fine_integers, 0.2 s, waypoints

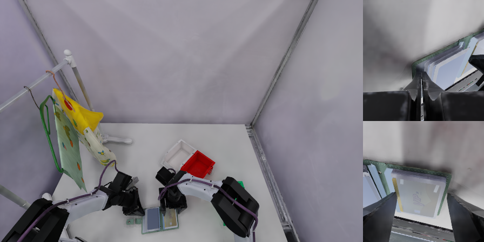R 178 -16 19, -4 18 -98, 16 -97 -18, 65. L 175 120 15, 8 -54 -84, 15 -83 54, 0. Camera -59 -36 893, 68 -3 -73, -1 -100 3
17801,-1588,1895,-29487,-2466,446,6496,17525,11951,1513,25572,2244,518,0

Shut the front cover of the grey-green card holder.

17613,-387,2495,-29446,-2494,504,6526,17327,12153,1313,25840,2410,494,0
